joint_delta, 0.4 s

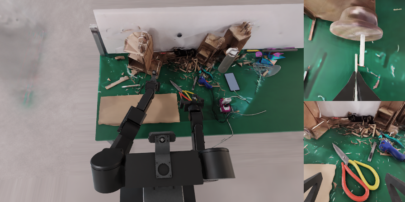R joints 2 5 -1 -113 -4 -1 44, 440 -223 117, 92 1 -38, 2 -100 2, 100. L joints 39 7 -31 54 14 17 -61, 596 3 13, 50 -12 -86, -20 -98 1, 2. Camera -40 44 1130, 42 -2 -91, -4 -100 0

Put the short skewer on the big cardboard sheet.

R500500500500500500500499 L500496492543488511448498
